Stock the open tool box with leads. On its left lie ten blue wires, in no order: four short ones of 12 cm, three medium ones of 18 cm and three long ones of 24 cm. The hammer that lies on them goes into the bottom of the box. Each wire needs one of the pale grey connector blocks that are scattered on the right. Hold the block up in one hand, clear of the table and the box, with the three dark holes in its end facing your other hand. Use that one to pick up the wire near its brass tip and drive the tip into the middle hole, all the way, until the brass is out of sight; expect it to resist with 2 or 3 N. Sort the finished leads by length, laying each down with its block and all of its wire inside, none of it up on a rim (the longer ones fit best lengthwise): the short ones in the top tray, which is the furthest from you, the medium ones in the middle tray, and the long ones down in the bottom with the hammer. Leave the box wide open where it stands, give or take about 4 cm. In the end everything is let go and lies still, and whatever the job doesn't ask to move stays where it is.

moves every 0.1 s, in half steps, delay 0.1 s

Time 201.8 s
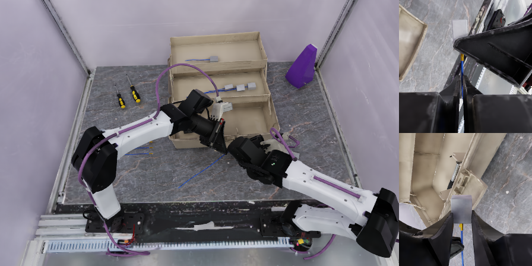C560 R533696352506561579542570442024 L522696346580558486541430442001

R496500497 L513500510
R496500497 L511500510
R496500497 L514498514
R494498499 L516498517
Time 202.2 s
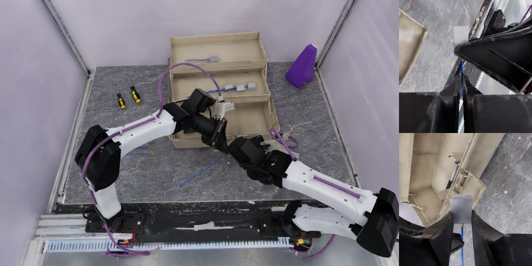C560 R533697352507562578543569442024 L523696347580558485541429442001

R492498499 L515498519
R492498499 L510498514
R492498499 L506496511
R494498501 L503498509
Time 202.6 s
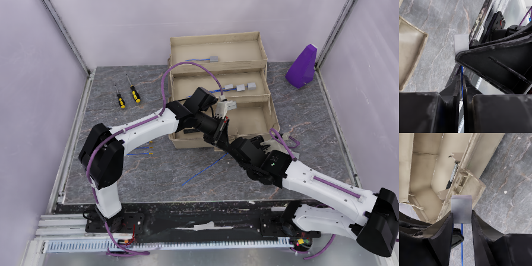C560 R533697351507562578543569442024 L525696348580558485541429442001

R494498501 L505496509
R494498501 L505496509
R494498501 L505496509
R494498501 L505496509
R494498501 L505496509
R494498501 L505496509
R496498501 L505498509
R494498499 L503498509
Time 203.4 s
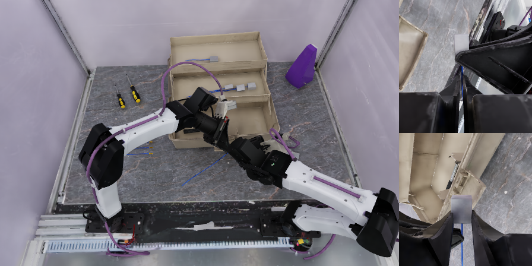C560 R533696352507561579543569442024 L525696348580558485541429443001

R494500499 L503498509
R494500499 L503498507
R494500499 L503498507
R496500499 L503500507
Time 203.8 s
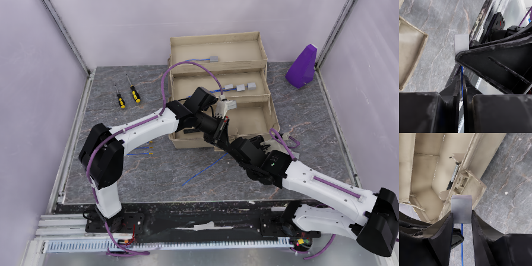C560 R533696352507561579543570442024 L525696348580558485541429443001

R496500499 L503500507
R496500499 L503498507
R496500499 L503498505
R496500499 L503498505
R496500499 L503498505
R496500499 L503498505
R496500499 L503498505
R496500499 L503498505
R496498499 L503498505
R496498499 L503498505502500498521
R496498499 L501498504502500498521
L502498502500500498518
R504504499 L500494490
